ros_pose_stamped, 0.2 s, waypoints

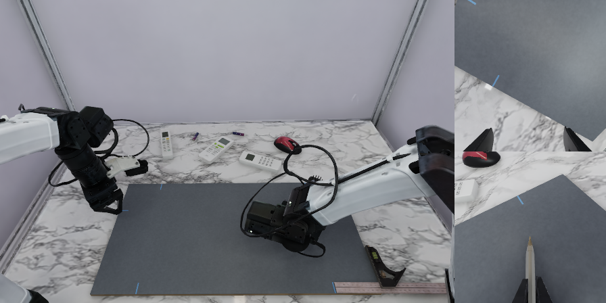R 260 -161 61, 73 -34 -59, -49 -86 -12, 7. L 270 301 122, 9 -15 -99, -86 -51 0, 61. Camera -186 36 656, 76 -2 -65, -3 -100 -1
right_pose: {position: {x: 0.2601, y: -0.1605, z: 0.0605}, orientation: {x: 0.854, y: -0.254, z: 0.449, w: 0.064}}
right_gripper: {position: 0.0072}
left_pose: {position: {x: 0.2702, y: 0.3014, z: 0.1215}, orientation: {x: 0.867, y: -0.491, z: 0.074, w: 0.042}}
left_gripper: {position: 0.0606}

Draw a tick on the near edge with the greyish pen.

right_pose: {position: {x: 0.2499, y: -0.1746, z: 0.0436}, orientation: {x: 0.857, y: -0.235, z: 0.447, w: 0.103}}
right_gripper: {position: 0.0000}
left_pose: {position: {x: 0.2702, y: 0.3014, z: 0.1214}, orientation: {x: 0.867, y: -0.491, z: 0.074, w: 0.042}}
left_gripper: {position: 0.0619}
